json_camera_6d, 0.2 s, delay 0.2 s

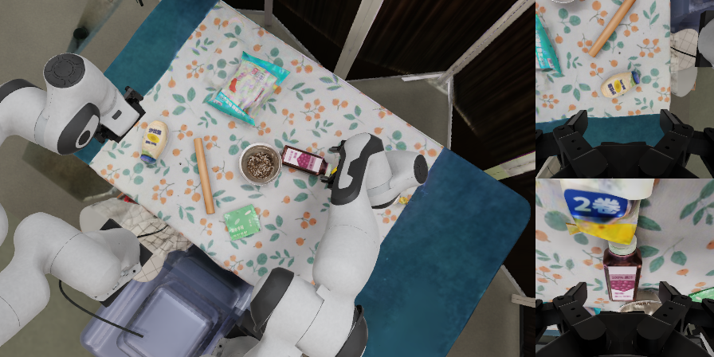R 178 -40 1292, -55 -6 83, -31 94 -14, 85. L -353 -139 1082, 0 15 99, -64 76 -12, 85. Camera 1367, 0 -15 -99
{"right": {"position": [0.178, -0.040, 1.292], "rotation": [0.776, 0.336, 0.534, -0.310, 0.940, -0.141], "gripper": 0.085}, "left": {"position": [-0.353, -0.139, 1.082], "rotation": [0.771, 0.630, -0.095, -0.637, 0.762, -0.117], "gripper": 0.085}}

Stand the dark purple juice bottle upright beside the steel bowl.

{"right": {"position": [0.165, -0.043, 1.313], "rotation": [0.772, 0.343, 0.534, -0.321, 0.937, -0.139], "gripper": 0.085}, "left": {"position": [-0.353, -0.138, 1.082], "rotation": [0.772, 0.628, -0.095, -0.636, 0.763, -0.117], "gripper": 0.085}}
